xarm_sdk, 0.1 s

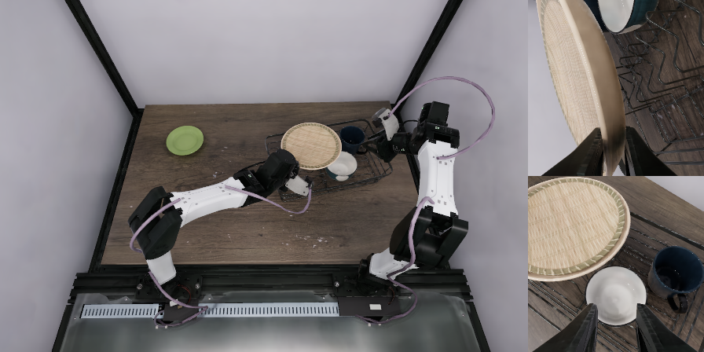R 360 -313 259, 55 53 -65, 69 -72 0, 25. L 332 -94 180, 68 -50 -54, -44 32 -84, 12. Camera -170 -4 958, 51 1 -86, -1 -100 -1
right.set_servo_cartesian([359.7, -313.0, 258.8, -179.6, -49.5, 43.5])
right.set_gripper_position(238)
left.set_servo_cartesian([332.0, -93.8, 179.6, -122.8, -0.1, -126.2])
left.set_gripper_position(120)

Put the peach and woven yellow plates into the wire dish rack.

right.set_servo_cartesian([359.7, -313.0, 258.9, -179.6, -49.5, 43.5])
right.set_gripper_position(249)
left.set_servo_cartesian([333.6, -93.4, 177.3, -122.9, -0.1, -126.0])
left.set_gripper_position(0)
